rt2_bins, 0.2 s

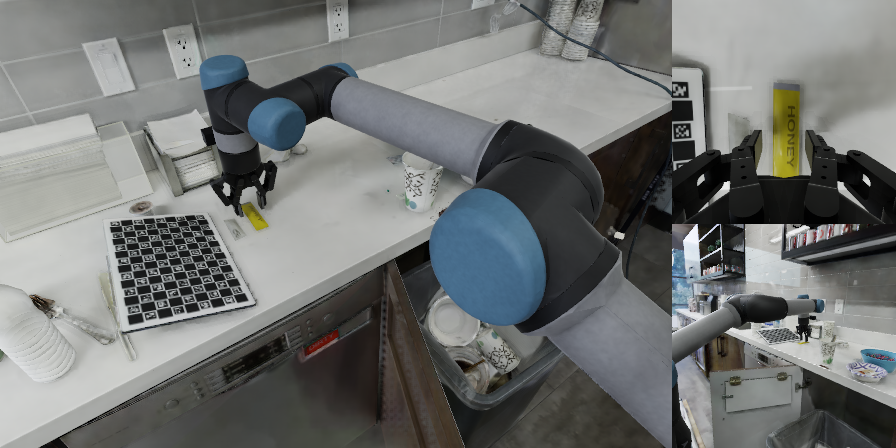R 848 343 34, 10 0 -99, -1 -100 0, 40. Camera 179 514 524, 67 -38 -64, -52 -85 -5

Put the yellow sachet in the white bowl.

0 128 128 126 128 128 128 135
